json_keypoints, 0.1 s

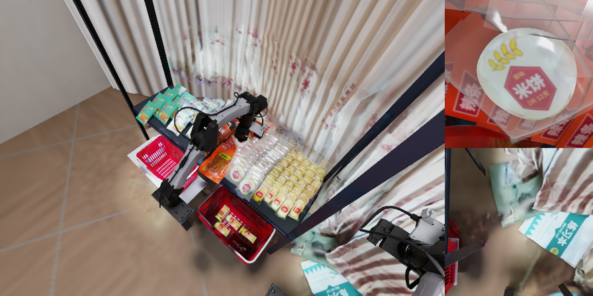R 275 -354 306, 45 1 -89, -1 -100 -1, 94. L 484 268 95, 9 11 -99, -95 -28 -12, 91. Camera -85 -67 867, 45 38 -81, 65 -76 0
{"right": {"points": [220.6, -354.7, 413.0, 275.5, -297.1, 306.7, 273.9, -411.0, 305.2]}, "left": {"points": [473.3, 254.4, 213.6, 430.7, 252.1, 88.3, 536.9, 283.1, 101.2]}}

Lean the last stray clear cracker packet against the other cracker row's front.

{"right": {"points": [220.5, -354.7, 413.1, 275.4, -297.0, 306.8, 273.7, -410.9, 305.2]}, "left": {"points": [478.1, 254.5, 190.7, 432.5, 250.7, 66.5, 539.0, 282.8, 76.6]}}
